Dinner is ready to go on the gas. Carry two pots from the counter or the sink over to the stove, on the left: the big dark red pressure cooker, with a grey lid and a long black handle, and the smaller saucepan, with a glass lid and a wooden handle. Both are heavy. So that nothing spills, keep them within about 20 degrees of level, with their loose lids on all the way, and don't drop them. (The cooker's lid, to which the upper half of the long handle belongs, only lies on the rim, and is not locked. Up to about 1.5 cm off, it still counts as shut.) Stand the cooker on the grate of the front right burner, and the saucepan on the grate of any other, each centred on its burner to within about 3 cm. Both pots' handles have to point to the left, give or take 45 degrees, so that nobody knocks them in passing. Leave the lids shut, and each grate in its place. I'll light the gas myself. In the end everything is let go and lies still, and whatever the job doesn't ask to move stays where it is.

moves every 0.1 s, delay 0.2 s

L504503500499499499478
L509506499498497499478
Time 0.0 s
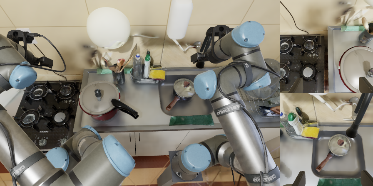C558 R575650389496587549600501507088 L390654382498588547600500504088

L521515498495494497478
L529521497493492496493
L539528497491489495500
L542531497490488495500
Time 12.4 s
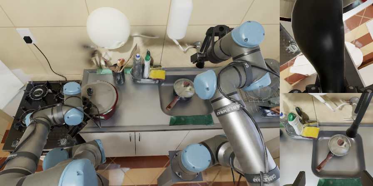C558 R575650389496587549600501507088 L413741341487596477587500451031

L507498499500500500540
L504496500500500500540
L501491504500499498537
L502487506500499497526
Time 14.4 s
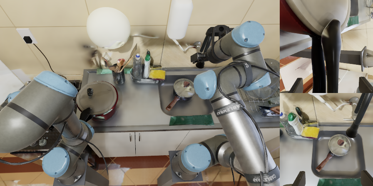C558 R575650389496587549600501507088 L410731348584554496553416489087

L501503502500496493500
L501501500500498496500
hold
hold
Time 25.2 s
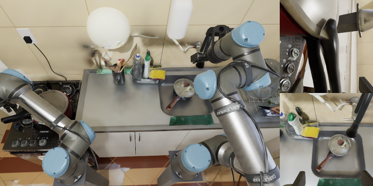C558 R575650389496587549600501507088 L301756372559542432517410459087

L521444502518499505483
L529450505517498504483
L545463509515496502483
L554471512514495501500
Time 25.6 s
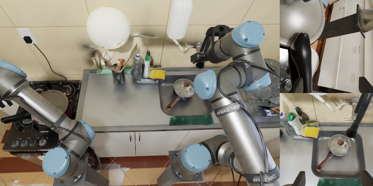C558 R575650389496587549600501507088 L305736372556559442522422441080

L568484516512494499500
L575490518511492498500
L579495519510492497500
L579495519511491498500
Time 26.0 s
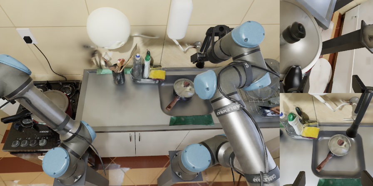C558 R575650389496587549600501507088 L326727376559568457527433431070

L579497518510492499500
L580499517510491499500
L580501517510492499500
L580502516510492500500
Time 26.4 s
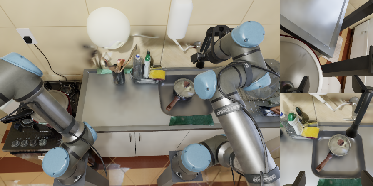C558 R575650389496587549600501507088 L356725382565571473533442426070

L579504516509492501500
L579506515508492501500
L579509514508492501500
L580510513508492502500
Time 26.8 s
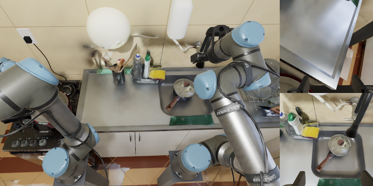C558 R575650389496587549600501507088 L385726388567573489541451423070

L579512513508492503500
L579512513508492503500
L579513512507492503500
L579513511507492503500
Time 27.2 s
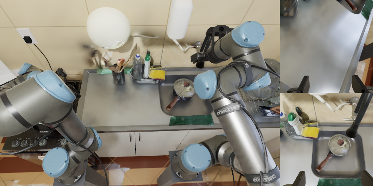C558 R575650389496587549600501507088 L414730392566575503550460423070

L574512511507493503500
L570512510507494502500
L564511509506494502500
L561511508505494502500
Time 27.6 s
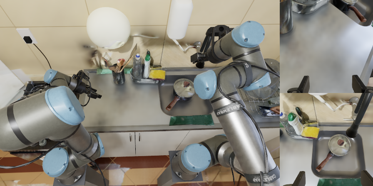C558 R575650389496587549600501507088 L442735396562577517558470425070

L559510508505494502500
L559511508505494502500
L562512508505494502500
L565513509505494502500
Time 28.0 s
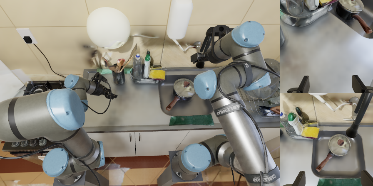C558 R575650389496587549600501507088 L464738399558577527565477427070

L572513510506493503500
L576514512507492503500
L579514511507492503500
L577515512507492503500
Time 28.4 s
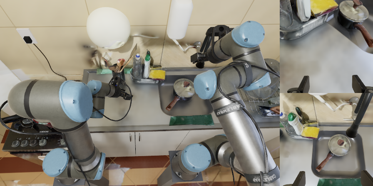C558 R575650389496587549600501507088 L489742402553576538571485432070

L576516513506493503500
L575519515506493502500
L571523517505495502500
L569526518504495502500
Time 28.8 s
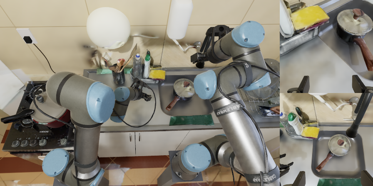C558 R575650389496587549600501507088 L518748406546574550578493438070

L564529521503496502500
L561531522502496501500
L557534525502498501500
L556535525501498501500
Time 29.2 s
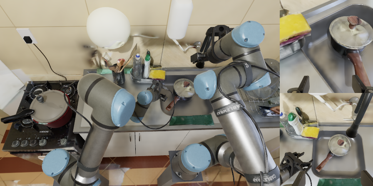C558 R575650389496587549600501507088 L543757413541572556582498443070

L548532523
L541529519501498500500
L527520513
L519515508
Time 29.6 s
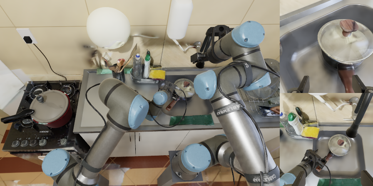C558 R575650389496587549600501507088 L563768421539571558583500444070

L507507503
L503504501
L500502499
L500502499
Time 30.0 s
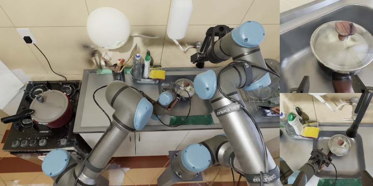C558 R575650389496587549600501507088 L569772424539570559584500445070

L500502499
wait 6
L502504499
L504507499
L510515497500501501500
L514521496
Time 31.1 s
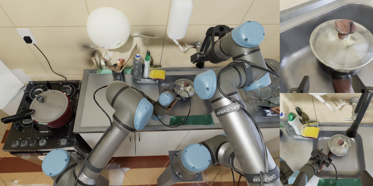C558 R575650389496587549600501507088 L569774424539571559584500445070

L514525496499501501500
L511525497
L506521499
L504519499
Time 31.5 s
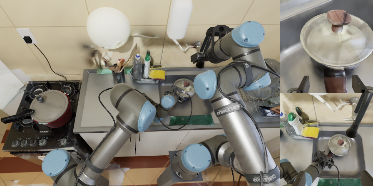C558 R575650389496587549600501507088 L574781422538572558583501444070

L501514500
L500512500
L500506500500501500460
L500502501500501500460
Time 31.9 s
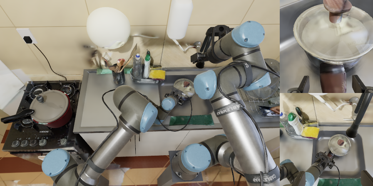C558 R575650389496587549600501507088 L575788422538572558583501444070

L500498501500501499460
L500498501500500499460
L500498501500500500460
L500497501500500500460
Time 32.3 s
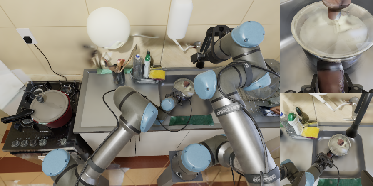C558 R575650389496587549600501507088 L575789422539572557583500443042

L500497501500500500460
L500497501
L501497501
L501498501
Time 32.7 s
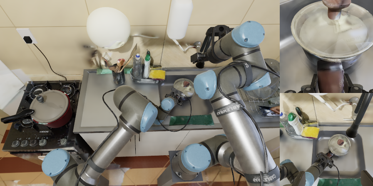C558 R575650389496587549600501507088 L575789422539572557583500444042

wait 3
L501493500502500499490
L501487501504501498490
L501479500507501496490
L501475500508502495490
L500467498509501494490
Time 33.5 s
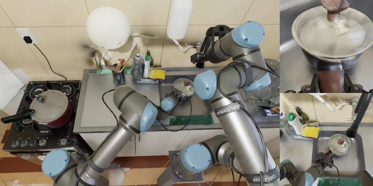C558 R575650389496587549600501507088 L575786422541570559582500443042

L499464496510501494490
L498458490507501495490
L497455484504502497490
L495453478501503499490
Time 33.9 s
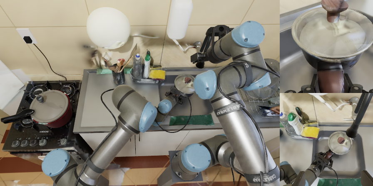C558 R575650389496587549600501507088 L574775421546560566582500442042

L493454477501504500490
L493459478500504500490
L493463480500504500490
L495475485
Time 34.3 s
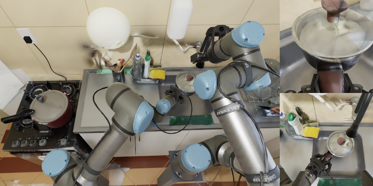C558 R575650389496587549600501507088 L572759414549558565580500439042

L497482490
L499493495
L500496497
hold
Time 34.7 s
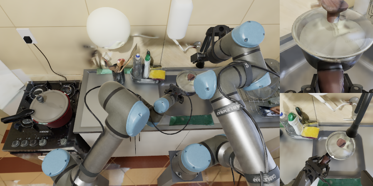C558 R575650389496587549600501507088 L570750409551558564578500437042

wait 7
L494500498500501500490
L489500496499502501490
L474499491499503501490
L464498488498504502490
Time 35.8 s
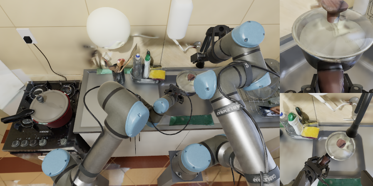C558 R575650389496587549600501507088 L569750408552558563577500437042

L446498481497505502490
L437497478496506503490
L428497475497507503490
L426496476497507503490
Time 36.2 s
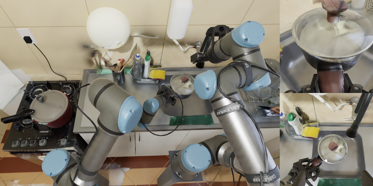C558 R575650389496587549600501507088 L554749403553561559574500433042

L424497480497508502490
L423497484497508502490
L422498489499508501490
L422497492499508501490
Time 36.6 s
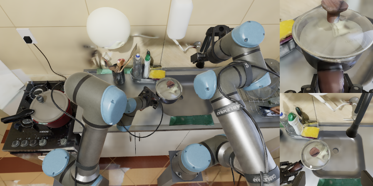C558 R575650389496587549600501507088 L526748396556565551567500426042

L423498497499507500490
L426498498499507500490
L431500499500507500490
L437499499500507500490
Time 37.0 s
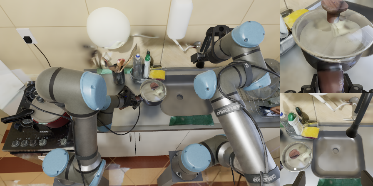C558 R575650389496587549600501507088 L498747394560566545560500420042

L442499500500506500490
L446499500499506499490
L449499500499505499490
L452499499500505499490
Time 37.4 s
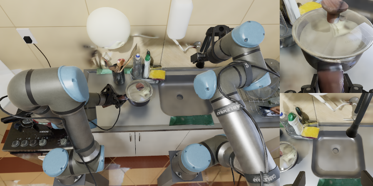C558 R575650389496587549600501507088 L474746395563567540553500415042

L454499499500505499490
L455499500500505499490
L453498502500505499490
L450498503500504499490
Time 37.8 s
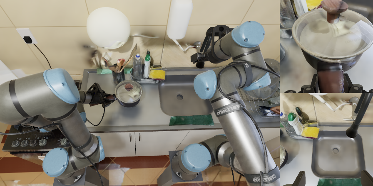C558 R575650389496587549600501507088 L456746395565567536548500412042

L444498505500505499490
L439499506499505499490
L430499509500505499490
L426500511499505499490
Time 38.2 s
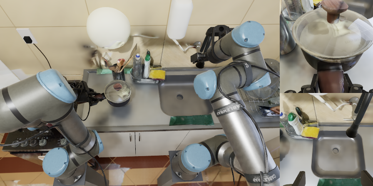C558 R575650389496587549600501507088 L437745397568567532542500409042

L423500514500505499490
L424501515499505499490
L427502522500504499490
L430504528499503499490
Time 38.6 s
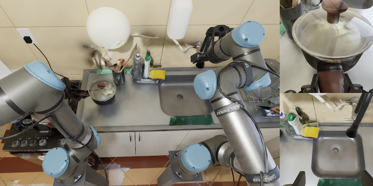C558 R575650389496587549600501507088 L409745402569567527536500407042

L437505538
L441507543499501498490
L448508550
L452509553
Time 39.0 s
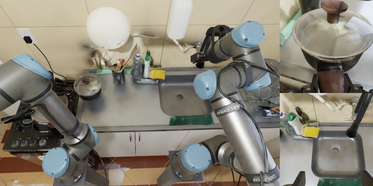C558 R575650389496587549600501507088 L384746414570567524533500405042

L454509554
L452509550
L447510540
L443510531
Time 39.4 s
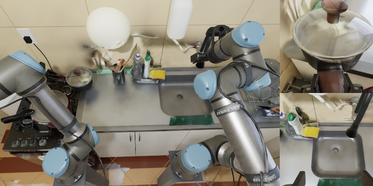C558 R575650389496587549600501507088 L365748434570567524532500405042

L440512517
L438511509
L441514501
L443515500
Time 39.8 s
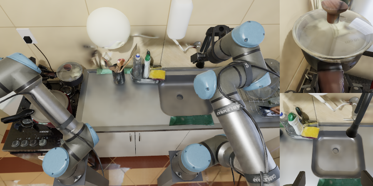C558 R575650389496587549600501507088 L344751446570567524532500405042

L455526498
L462534498
L477542498
L483544498
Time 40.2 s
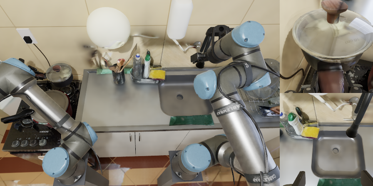C558 R575650389496587549600501507088 L324757446570567524532500405042

L491545497
L492544497
L495534497
L497525498
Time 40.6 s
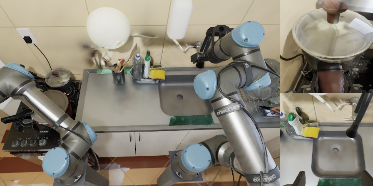C558 R575650389496587549600501507088 L317773446570567524532500405042

L499512498
L501507499
L502502499
L502502499
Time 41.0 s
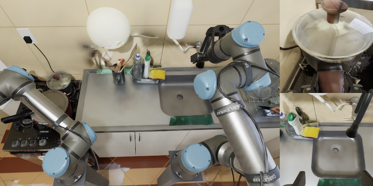C558 R575650389496587549600501507088 L316780446571567524532500405042

L502502499
L502502499
L502502499
hold
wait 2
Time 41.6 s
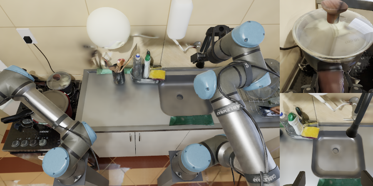C558 R575650389496587549600501507088 L316781446571566524532499405042

hold
L502504500
L503508499
L504513499
L505516499
L504515500
L503512500
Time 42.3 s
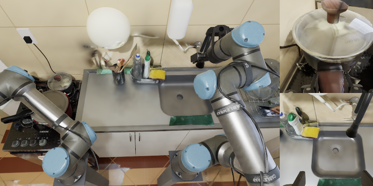C558 R575650389496587549600501507088 L317784445571566524532499405042

L501506500
L500502500
L500501500
hold
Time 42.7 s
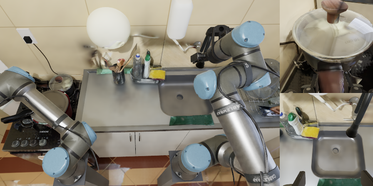C558 R575650389496587549600501507088 L318787445571566524532499405041

L500501500500500502529
L500502500499500503529
L500500500498500505529
L499496501497501506523
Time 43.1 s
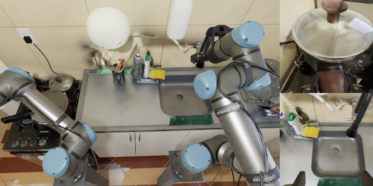C558 R575650389496587549600501507088 L318788445571567524533500405044

L499491500497501508511
L499487500497500508500
L499484499499500506500
L497484499499500503500
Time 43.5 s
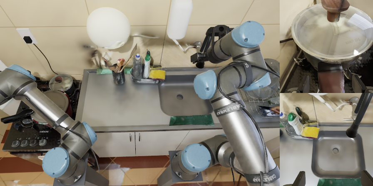C558 R575650389496587549600501507088 L318786445565573521532499405070

L495476498499500502500
L492467496499500503500
L487456494499500504500
L485454491
